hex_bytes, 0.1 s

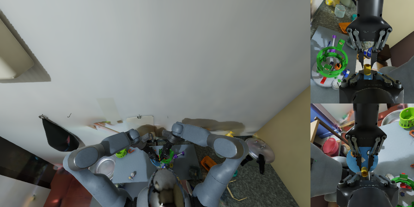R 37 962 335, -42 80 -42, -6 44 90, 20. L 23 970 331, 62 72 -30, 7 -43 -90, 20. Camera 1313, 0 72 70, 100 1 0

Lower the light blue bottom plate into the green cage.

7FE7FA803800800800F0480D7F7805800800800B4B
